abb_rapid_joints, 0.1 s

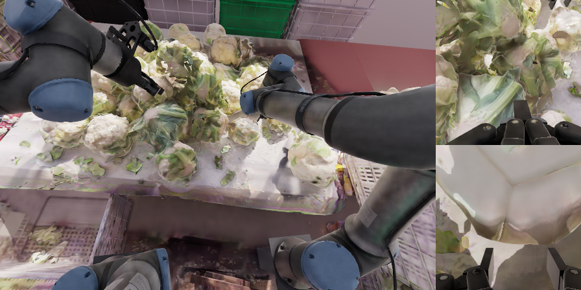R joints -76 -116 -103 -49 96 -131, 612 -262 52, 2 11 -99, 57 81 10, 49. L joints -83 -79 -109 -64 64 52, 503 120 344, 34 -40 -85, -77 -64 0, 0. Camera 70 2 757, 49 -9 -87, -9 -99 5
T_ROB_R: MoveAbsJ [-75.7,-115.5,-103.0,-49.1,95.6,-131.4], vmax, fine, tool0;
T_ROB_R: g_MoveTo 48.9;
T_ROB_L: MoveAbsJ [-82.6,-78.8,-108.6,-64.2,63.9,52.2], vmax, fine, tool0;
T_ROB_L: g_MoveTo 0.3;

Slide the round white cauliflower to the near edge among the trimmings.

T_ROB_R: MoveAbsJ [-77.1,-116.8,-101.4,-53.5,96.7,-122.6], vmax, fine, tool0;
T_ROB_R: g_MoveTo 60.5;
T_ROB_L: g_MoveTo 0.6;
